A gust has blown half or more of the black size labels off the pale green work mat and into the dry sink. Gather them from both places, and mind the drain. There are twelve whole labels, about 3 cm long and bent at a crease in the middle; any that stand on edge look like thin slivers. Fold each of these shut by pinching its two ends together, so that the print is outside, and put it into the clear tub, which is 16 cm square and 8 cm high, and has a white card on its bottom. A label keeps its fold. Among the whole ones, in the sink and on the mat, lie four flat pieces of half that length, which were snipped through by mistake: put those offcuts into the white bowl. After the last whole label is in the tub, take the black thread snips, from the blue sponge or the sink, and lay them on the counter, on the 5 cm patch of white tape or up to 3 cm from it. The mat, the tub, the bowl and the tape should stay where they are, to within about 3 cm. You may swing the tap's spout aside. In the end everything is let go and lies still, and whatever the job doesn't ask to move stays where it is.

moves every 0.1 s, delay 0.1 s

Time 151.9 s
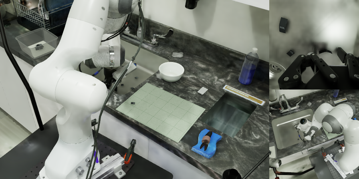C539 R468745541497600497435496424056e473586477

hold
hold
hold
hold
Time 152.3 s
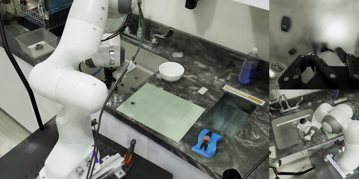C539 R468744542498600497435496424056e473586478

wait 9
R499500499500500500460
R499499499500500500460
R499499499500500500460
R499499499500500500460
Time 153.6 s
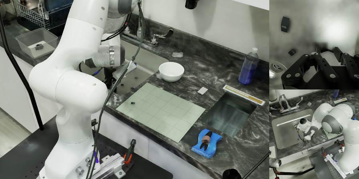C539 R468745542498600497435496424032e473586478

R499499499500500500469
R499499499500500500480
R499499499500500500490
R500499500
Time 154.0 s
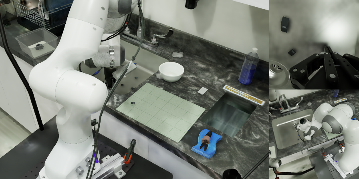C539 R468745541498600497435496424004e473586478

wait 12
R500491500
R500484500
R494468504500502501497
R489454508500504501497
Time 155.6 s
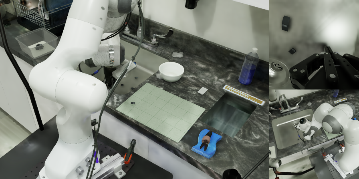C539 R468743542498600497436496424004e473585477

R471446519499508502497
R455444528498512503497
R441446536497516504497
R435449543497519505497
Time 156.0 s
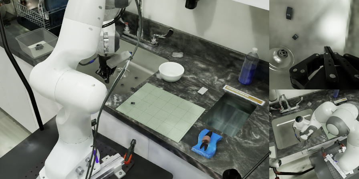C539 R458726549496600496429495429004e468578472

R433452548496521506497
R433455550496523506497
R434456551495524507497
R434457552494525507497
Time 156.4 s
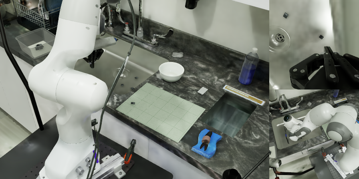C539 R438711561492600495417490446004e461575471

R433457553494525508497
R431459555493526508497
R429462556493525508497
R429465557492525509497
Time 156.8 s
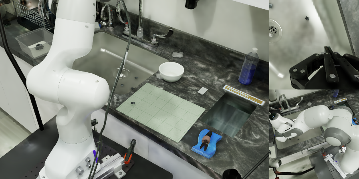C539 R422697572487599493407486465004e455577474

R428467558492524509497
R428468558491523508497
R422476549491522508497
R416485541491521507497
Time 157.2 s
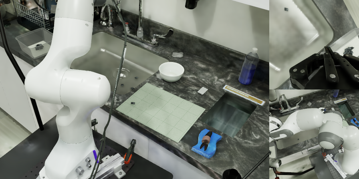C539 R402683585481598491403480488004e449583480

R411505528493517507497
R410521518494513506497
R423541512495509505497
R438553509496505504497
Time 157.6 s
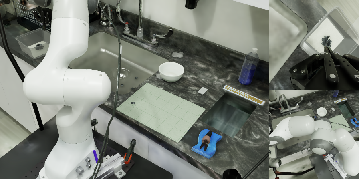C539 R377679590476596490403476504004e439594487

R458556510497503503497
R471555513499503503497
R482545515500503502497
R488535515501503502497
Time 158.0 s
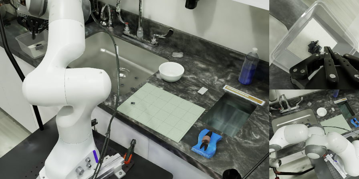C539 R363694590474596486404475507004e431605492

R492524513
R495516512
R496512511
R497511510
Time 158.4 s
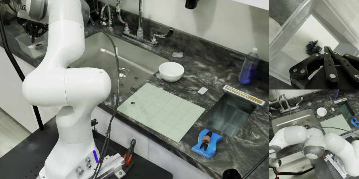C539 R362697591473595486404474508004e430609493

R497511509
R497512507
R497510505
R497505503
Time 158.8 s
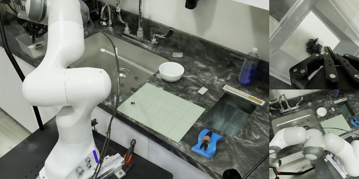C539 R361700593473596488404474508004e429610494

hold
R499497500
R500496499
R501497498
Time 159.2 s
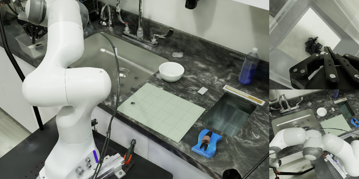C539 R361700594473595489404473509004e429612494

R501498497
R502499496
R502499497
R502499497
